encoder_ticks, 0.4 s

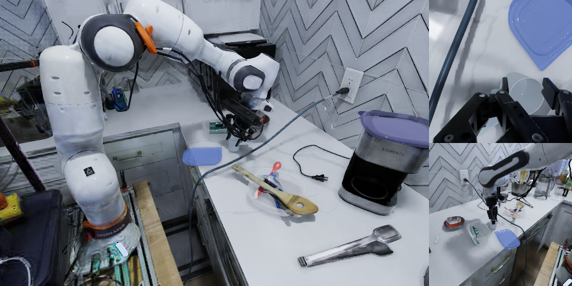R joints 12 10 -9 -112 11 104 -25, 503 74 56, -33 13 -93, -35 90 25, 47. Camera 125 -547 544, 35 75 -56, 89 -45 -4
2190,2157,1945,778,2174,3229,1767,47

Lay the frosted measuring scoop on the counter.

2188,2179,1944,786,2179,3251,1768,13
